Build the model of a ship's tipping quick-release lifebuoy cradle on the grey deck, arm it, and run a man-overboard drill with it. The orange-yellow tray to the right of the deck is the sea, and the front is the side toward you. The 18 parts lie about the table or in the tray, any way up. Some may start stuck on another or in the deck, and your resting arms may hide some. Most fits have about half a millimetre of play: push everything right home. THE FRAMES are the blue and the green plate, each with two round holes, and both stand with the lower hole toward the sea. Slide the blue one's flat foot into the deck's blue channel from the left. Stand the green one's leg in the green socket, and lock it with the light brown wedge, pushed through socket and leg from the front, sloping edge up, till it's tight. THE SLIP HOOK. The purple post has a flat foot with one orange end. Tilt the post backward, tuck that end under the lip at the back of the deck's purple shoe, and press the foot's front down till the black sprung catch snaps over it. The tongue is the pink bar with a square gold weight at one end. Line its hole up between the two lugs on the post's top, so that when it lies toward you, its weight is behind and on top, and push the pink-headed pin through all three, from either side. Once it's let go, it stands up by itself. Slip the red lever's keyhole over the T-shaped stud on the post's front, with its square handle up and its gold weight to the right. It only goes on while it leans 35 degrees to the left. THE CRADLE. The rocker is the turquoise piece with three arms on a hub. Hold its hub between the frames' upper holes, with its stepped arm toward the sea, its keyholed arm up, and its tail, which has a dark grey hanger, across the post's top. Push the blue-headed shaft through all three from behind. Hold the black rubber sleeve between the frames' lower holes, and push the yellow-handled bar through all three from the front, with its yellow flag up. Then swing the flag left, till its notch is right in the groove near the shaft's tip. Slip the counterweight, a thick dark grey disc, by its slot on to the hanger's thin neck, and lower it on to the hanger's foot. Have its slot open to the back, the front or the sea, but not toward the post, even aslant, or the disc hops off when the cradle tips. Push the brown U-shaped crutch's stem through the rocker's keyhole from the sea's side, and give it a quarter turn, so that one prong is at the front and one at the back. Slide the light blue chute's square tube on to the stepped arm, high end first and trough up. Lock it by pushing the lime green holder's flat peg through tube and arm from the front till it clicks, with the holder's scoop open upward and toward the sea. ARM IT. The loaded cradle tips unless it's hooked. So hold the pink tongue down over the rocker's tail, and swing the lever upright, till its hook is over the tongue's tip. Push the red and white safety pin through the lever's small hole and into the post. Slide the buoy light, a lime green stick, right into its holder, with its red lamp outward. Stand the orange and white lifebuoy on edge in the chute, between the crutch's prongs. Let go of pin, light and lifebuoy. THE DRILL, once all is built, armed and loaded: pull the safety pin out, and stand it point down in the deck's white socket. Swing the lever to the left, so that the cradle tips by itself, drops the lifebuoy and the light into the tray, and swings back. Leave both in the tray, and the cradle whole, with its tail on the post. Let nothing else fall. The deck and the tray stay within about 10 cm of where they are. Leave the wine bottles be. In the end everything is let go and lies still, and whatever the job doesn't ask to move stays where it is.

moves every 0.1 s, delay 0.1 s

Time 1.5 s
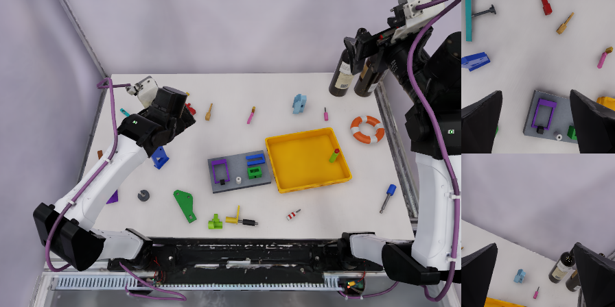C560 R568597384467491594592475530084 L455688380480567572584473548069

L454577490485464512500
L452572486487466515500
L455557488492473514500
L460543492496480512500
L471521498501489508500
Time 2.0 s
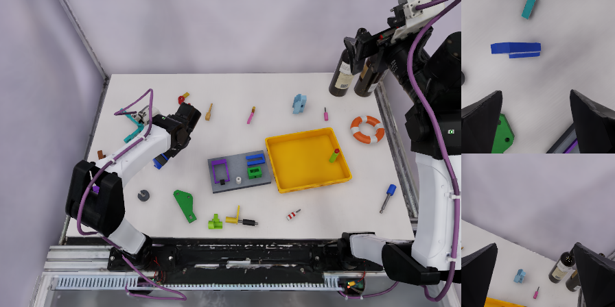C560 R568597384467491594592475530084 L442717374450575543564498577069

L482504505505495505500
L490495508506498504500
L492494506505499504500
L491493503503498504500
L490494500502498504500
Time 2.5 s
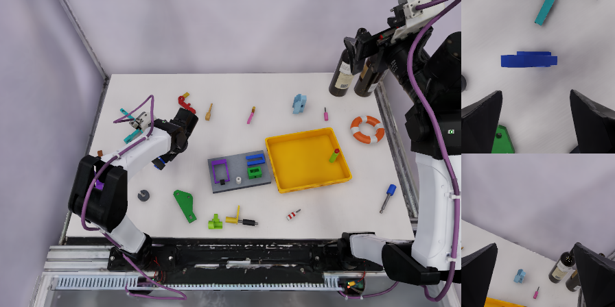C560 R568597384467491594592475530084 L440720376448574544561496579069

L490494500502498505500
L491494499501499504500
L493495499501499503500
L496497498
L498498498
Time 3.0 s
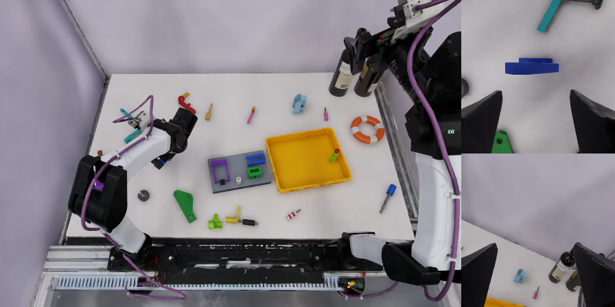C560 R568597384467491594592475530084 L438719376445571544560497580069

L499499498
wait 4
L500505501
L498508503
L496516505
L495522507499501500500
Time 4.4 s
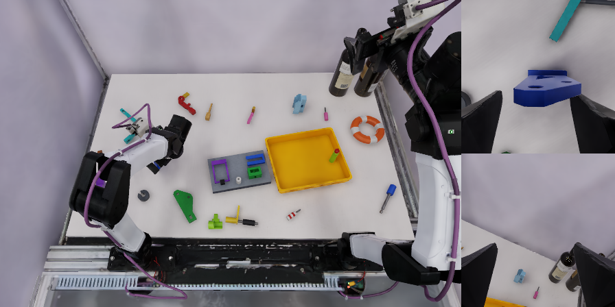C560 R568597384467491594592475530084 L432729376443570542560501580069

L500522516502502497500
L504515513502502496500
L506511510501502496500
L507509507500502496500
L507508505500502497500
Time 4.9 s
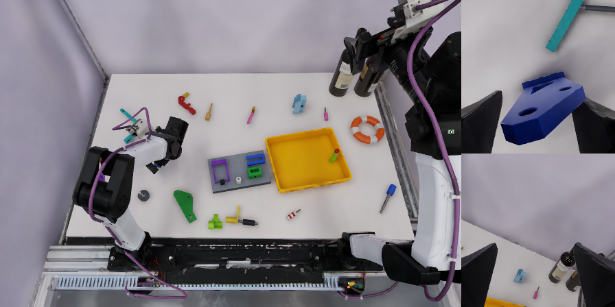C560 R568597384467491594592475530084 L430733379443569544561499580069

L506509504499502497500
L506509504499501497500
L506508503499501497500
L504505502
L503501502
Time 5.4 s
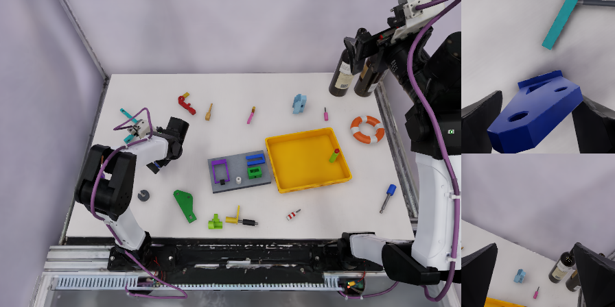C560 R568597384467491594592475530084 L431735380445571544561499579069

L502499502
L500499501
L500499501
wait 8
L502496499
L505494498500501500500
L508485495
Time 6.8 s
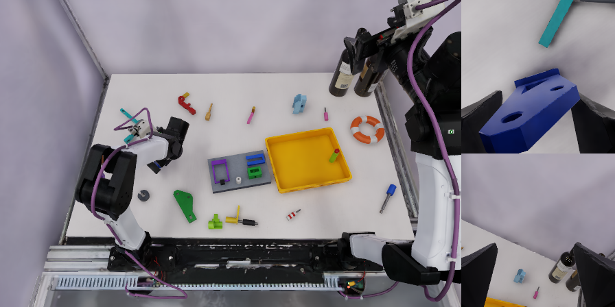C560 R568597384467491594592475530084 L432735380446571544562498579069

L511476493
L515467492
L518460493
L514465493
L508473491
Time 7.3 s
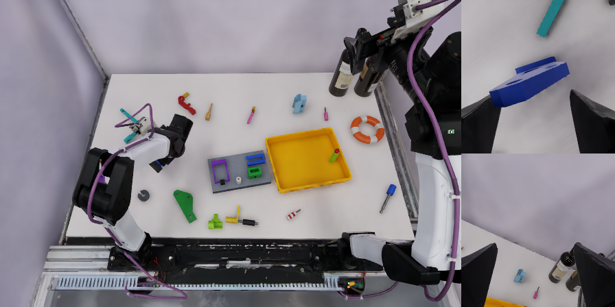C560 R568597384467491594592475530084 L437727378447572545563497578069

L503483492
L500488494
L501488498
L502488501
L502488502
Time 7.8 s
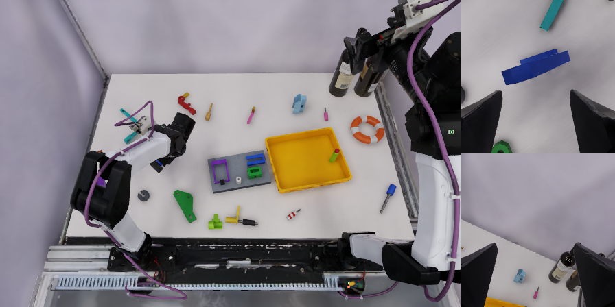C560 R568597384467491594592475530084 L437726376446573542562500579069

L503488502503500501500
L502488502503500501500
L500491501
L499496500
hold
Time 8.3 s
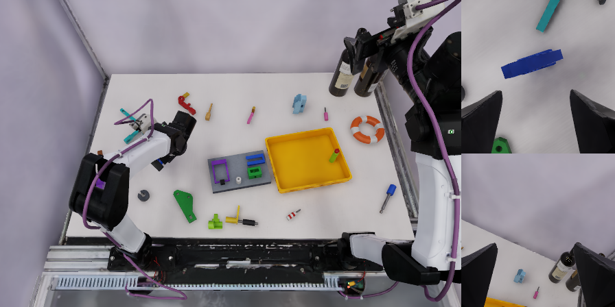C560 R568597384467491594592475530084 L437723377446571545562497579069

hold
hold
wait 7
L501499501499497499500
L502496501499494499500
L505489502500486499500
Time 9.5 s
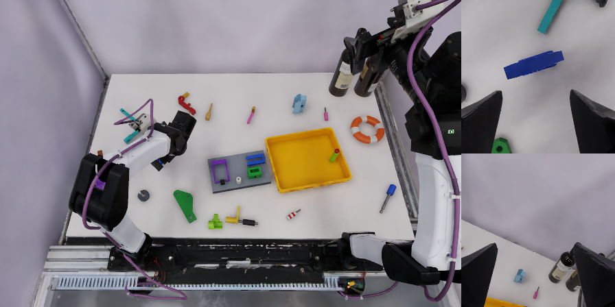C560 R568597384467491594592475530084 L437722377446571544561497579069

L506485501499480499500
L500492500499477500500
L490501497498476502500
L482513492497482503500
L480518491497488503500
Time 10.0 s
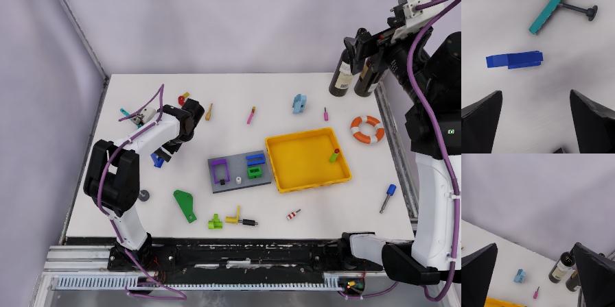C560 R568597384467491594592475530084 L441720381438572533542495591069

L483513493498493502500
L486509494498495502500
L489508494498497502500
L491508493497498502500
L491508493497498502500
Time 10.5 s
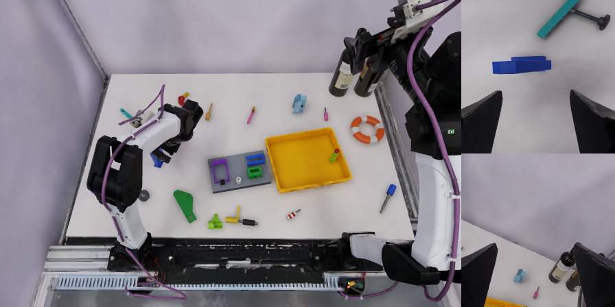C560 R568597384467491594592475530084 L439721381437571530538494592069

L491508493497498502500
L491507494497498502500
L494506496
L497503498
hold
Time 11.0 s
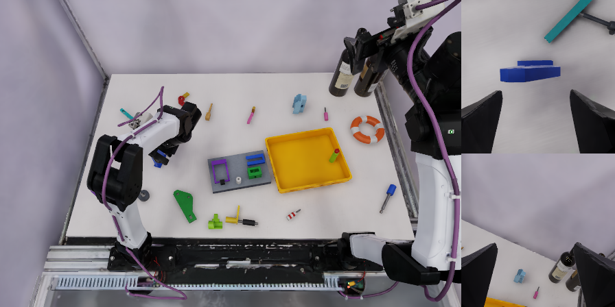C560 R568597384467491594592475530084 L437723379435571527536497593069

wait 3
L498503501
L496508501
L493515503
L490520505501499499500
L488524508
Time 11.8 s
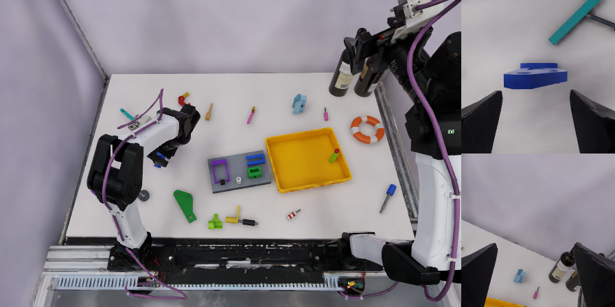C560 R568597384467491594592475530084 L435726378434571526535498594069

L488526510
L491522511
L494518511
L499510510502503499500
L501504509
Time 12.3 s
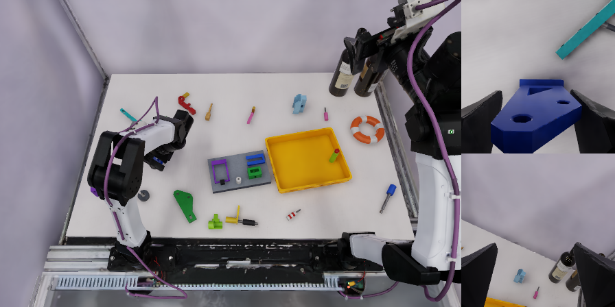C560 R568597384467491594592475530084 L430735380434571525533498594069

L502501507
L501500505
L501500503
L501500503
L501500502
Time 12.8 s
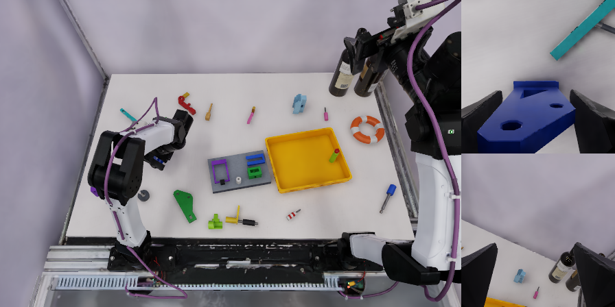C560 R568597384467491594592475530084 L431735381435571527535496594069

hold
hold
hold
L500500500500499500460
L500500500500499500460
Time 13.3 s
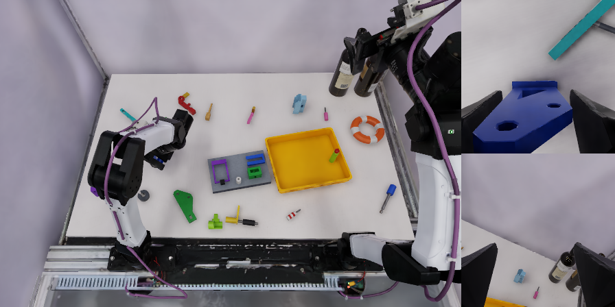C560 R568597384467491594592475530084 L431735381435571527536497593058

L500500500500499500460
L500500500500499500460
L500500500500499500460
L500500500500500500460
hold
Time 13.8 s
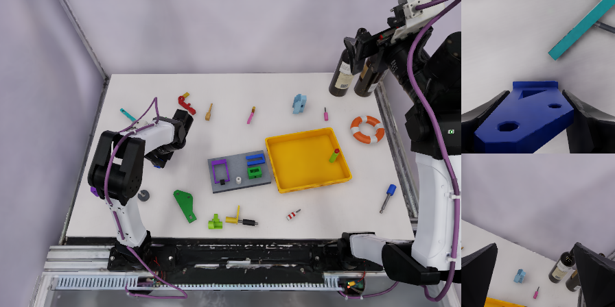C560 R568597384467491594592475530084 L431735381435571527536497593052

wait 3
L503490501500501500490
L506481502500503500490
L522472505500510499490
L539464511501517498490
L565464513501528497490
L584466514501537496490
L594470508501542496490
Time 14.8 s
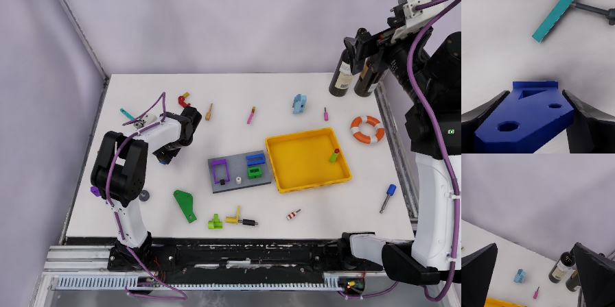C560 R568597384467491594592475530084 L443729383440571537553500585052

L597473504500544496490
L597473500502543495490
L598471497503543495490
L595472492504541494490
L593474488504539494490
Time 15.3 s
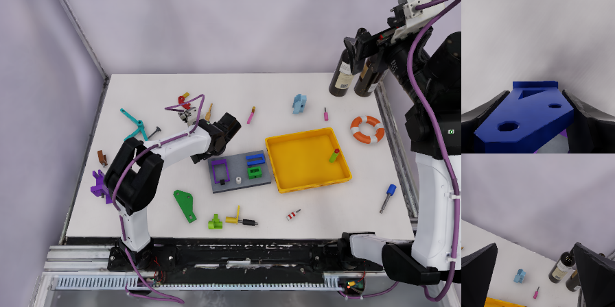C560 R568597384467491594592475530084 L474725381465573559588504547052

L579478488504533494490
L568481489504528494490
L551487493504520494490
L539492497503515494490
L532498500503510494490
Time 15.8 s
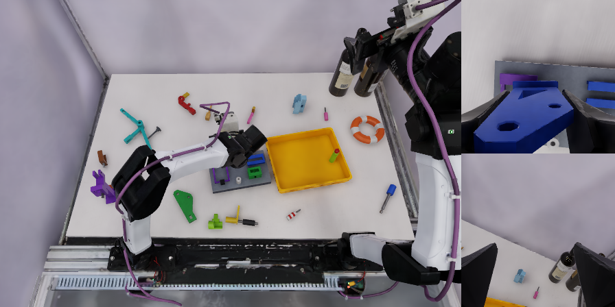C560 R568597384467491594592475530084 L493722376484572567598503519052

L528504501503508494490
L524505501502506494490
L520504500502505494490
L517500499501504494490
L515499498501504495490
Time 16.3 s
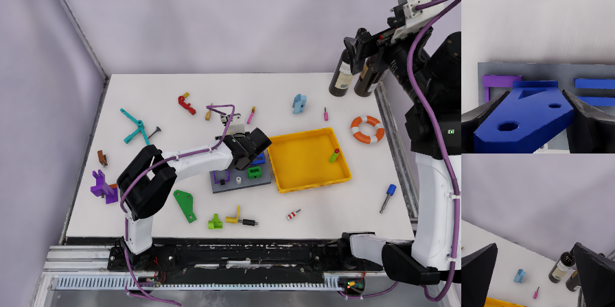C560 R568597384467491594592475530084 L496725377487571569599502516052

L513499497501504496490
L513499497501504496490
L513498497501504495490
L513498497501504496490
L511498497500504496490
L508497498500503497490
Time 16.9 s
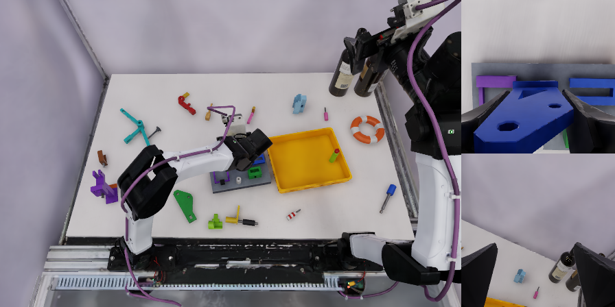C560 R568597384467491594592475530084 L498725377490571569599500515052

L504497499
L501497500
L500496500
L500496500
L499496500
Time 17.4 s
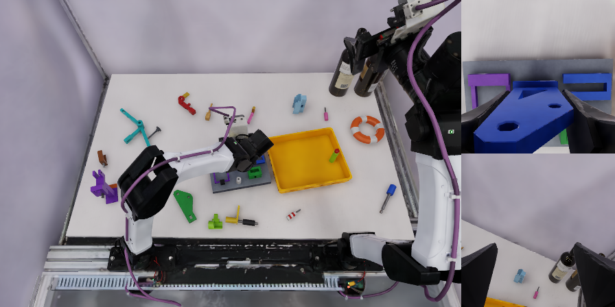C560 R568597384467491594592475530084 L500726377492572569599498513052

L500496500
L500496500
L500496500
L500497500
L499498500
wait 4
L500501500
L501502500
L501506501
L502509501
L503512502
L503515502
L504516502
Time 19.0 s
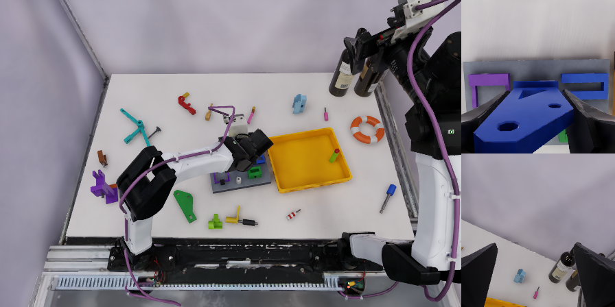C560 R568597384467491594592475530084 L500725377493571570599497513052

L503518502
L503517502
L502516501
L501515501
L501515501
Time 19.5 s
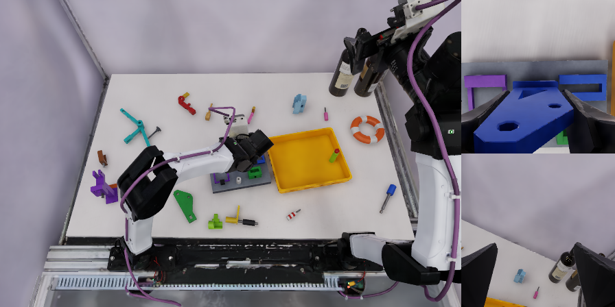C560 R568597384467491594592475530084 L501725377494571570599496513052

L501515501
L500513501
L500508500
hold
hold
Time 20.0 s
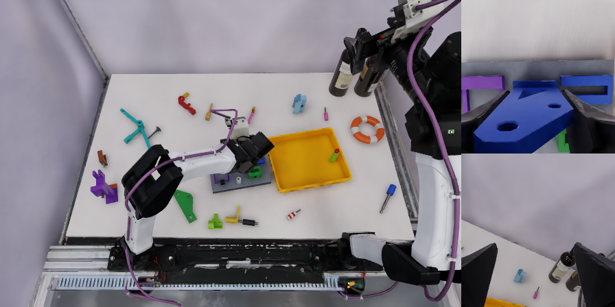C560 R568597384467491594592475530084 L501729377493572569599498513052

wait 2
L501500500
L502500500
L504500501
L506500501
L509500502
L511500503
L510500502
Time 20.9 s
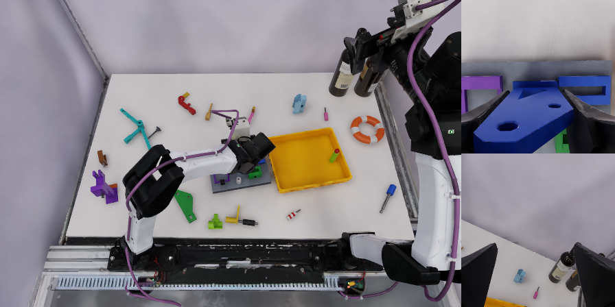C560 R568597384467491594592474530084 L502729378492571570599498513052

L507500501
L507500501
L507501501
L507501501
L507501501
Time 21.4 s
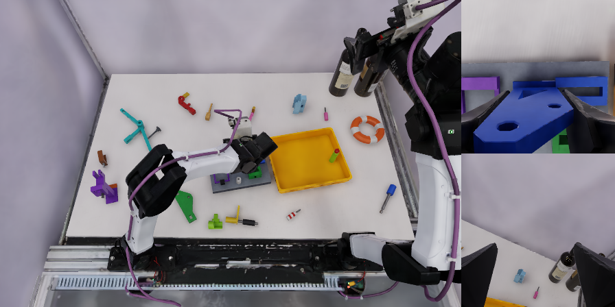C560 R568597384467491594592474530084 L502729378491571570599500513052

L506501501
L506501501499500497490
L506501501499500497490
L506501501499500497490
L506501501500500497490
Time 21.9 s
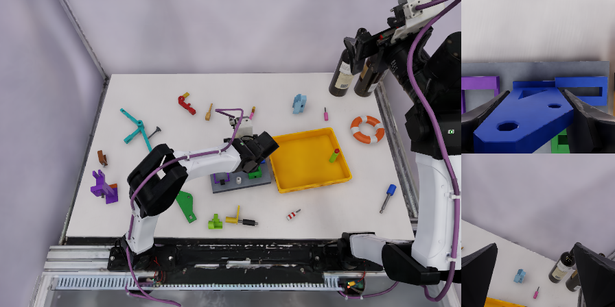C560 R568597384467491594592474530084 L503729378491571570599500513052

L504501501
hold
L497500500
L497500500
L498500499
L498500499
L498500499
L498500499
L498500499
L498500499
L498500499
L498500502500500500514
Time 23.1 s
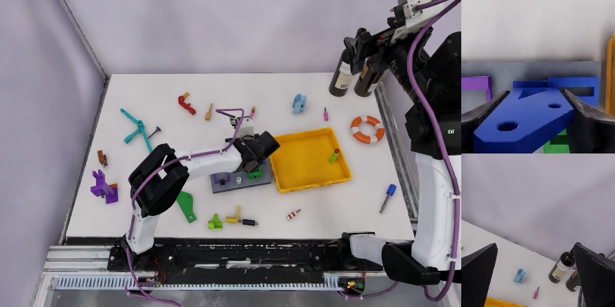C560 R568597384467491594592474530084 L505729378493571570599497513052

L499500504500499500505
L501500503
L502499501
L504499502
L506497503500500501500
